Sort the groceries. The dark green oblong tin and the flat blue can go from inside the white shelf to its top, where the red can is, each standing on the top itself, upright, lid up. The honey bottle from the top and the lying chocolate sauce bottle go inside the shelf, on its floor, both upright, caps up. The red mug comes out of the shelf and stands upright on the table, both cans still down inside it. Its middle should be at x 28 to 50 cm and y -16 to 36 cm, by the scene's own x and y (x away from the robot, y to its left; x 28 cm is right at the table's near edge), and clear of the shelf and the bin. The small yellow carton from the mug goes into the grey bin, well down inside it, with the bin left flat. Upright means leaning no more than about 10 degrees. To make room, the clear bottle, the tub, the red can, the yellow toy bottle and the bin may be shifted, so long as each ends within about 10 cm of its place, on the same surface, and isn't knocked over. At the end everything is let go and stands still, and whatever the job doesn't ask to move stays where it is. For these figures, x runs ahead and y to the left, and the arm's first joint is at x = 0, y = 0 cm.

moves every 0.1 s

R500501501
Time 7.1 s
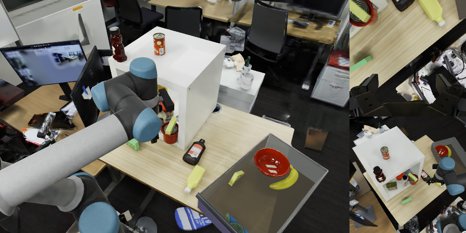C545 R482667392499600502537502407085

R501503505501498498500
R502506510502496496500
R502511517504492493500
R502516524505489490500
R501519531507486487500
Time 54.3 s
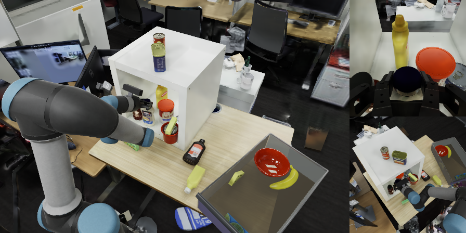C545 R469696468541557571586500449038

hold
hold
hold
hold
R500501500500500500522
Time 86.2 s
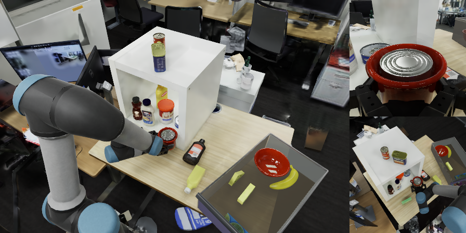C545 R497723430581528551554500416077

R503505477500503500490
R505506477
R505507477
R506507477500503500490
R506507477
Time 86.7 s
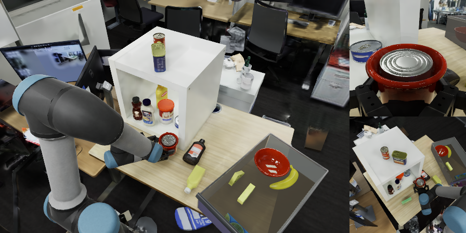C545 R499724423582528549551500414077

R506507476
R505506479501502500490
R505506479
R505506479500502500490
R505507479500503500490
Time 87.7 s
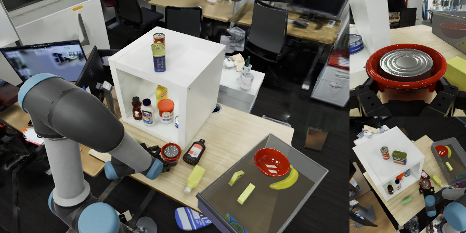C545 R502728411584528546548500412077

R504505484
R504505486
R503504487
R503504488500502500490
R503503489
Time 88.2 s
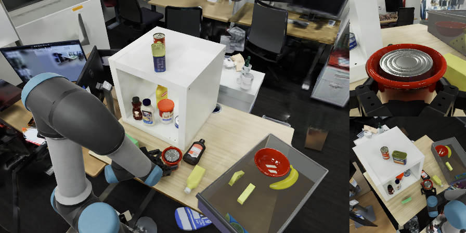C545 R503730406585528544546500411077

R503504490
R503504491
R502504492
R502504493
R502505494
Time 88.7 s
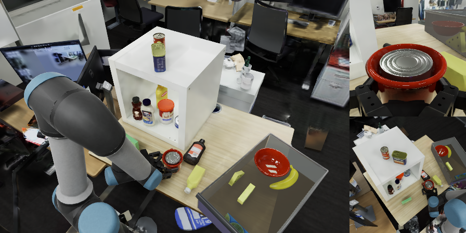C545 R504730404586528544545500411077

R501505494
R501504495
R501505496
R501505497
R501506498
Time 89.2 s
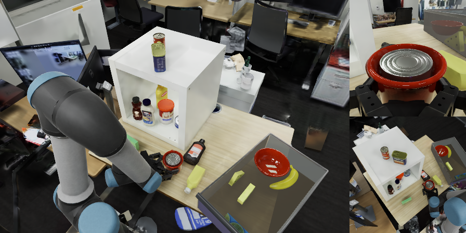C545 R504731402586528544545500411077

R500506499
R500506499
R500506499
R500506499
R500506499
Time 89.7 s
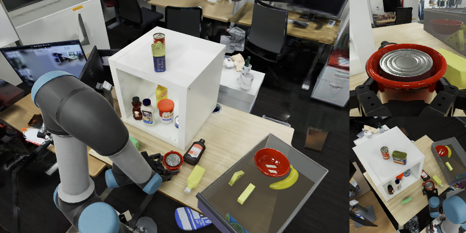C545 R504732402586528544545500411077

R500506499
R500506499
R500506499
R500505499
R500504499
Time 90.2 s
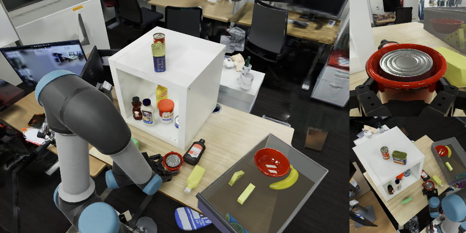C545 R504734402586528544545500411077

R500503499
R500503499
R500502499
hold
hold
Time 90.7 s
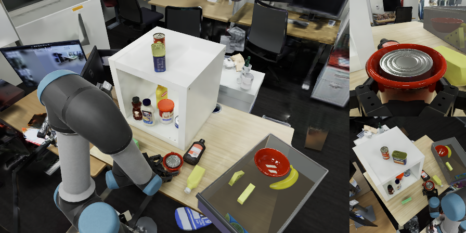C545 R504734402586528543545500411077

hold
hold
R500500500500501500514
R500499500500501500508
R500499500500501500508
R500499500500500500508
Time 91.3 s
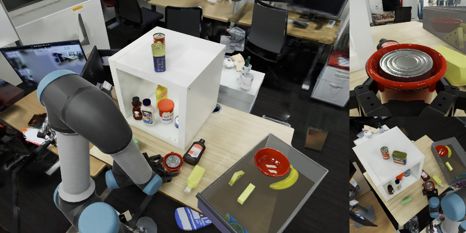C545 R504734402586528543545500411082

R496496499500500500506
R492493497
R488491495
R485489493
R483489493
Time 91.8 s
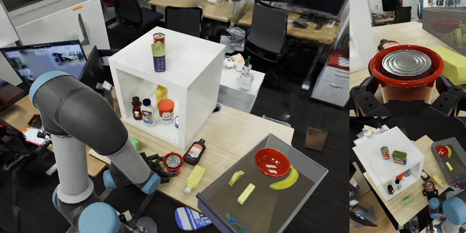C545 R503733401586528543545500410085

R482488492
R482488492
R482488492
R482488492
R482488491
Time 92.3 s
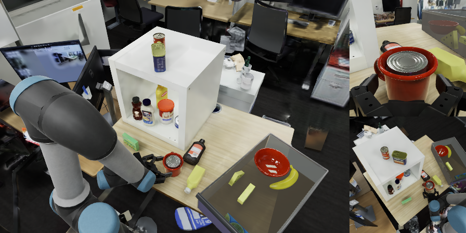C545 R497730398586528543545500410085

R482488491
R482489491
R482488492
R481488492
R482482501
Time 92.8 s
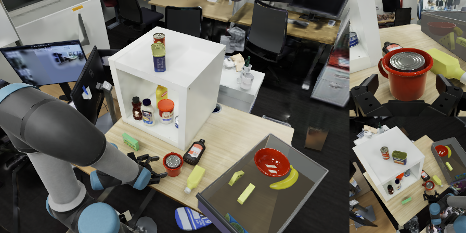C545 R492726396586528543545500410085

R482477510
R486472524
R489468535
R493470537
R495472536
